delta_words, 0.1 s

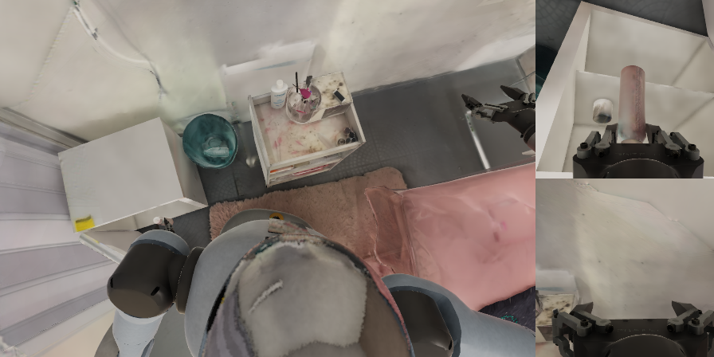R 552 656 336, -18 57 80, 97 0 23, 103. L -481 1237 0, -41 69 60, -83 0 -56, 39. Camera 1684, 0 99 16, 100 0 0

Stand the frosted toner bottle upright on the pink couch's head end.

R left 26 down 11 near 8 ccw 4 L right 57 up 48 away 5 tipaway 1 cw 8 close 39
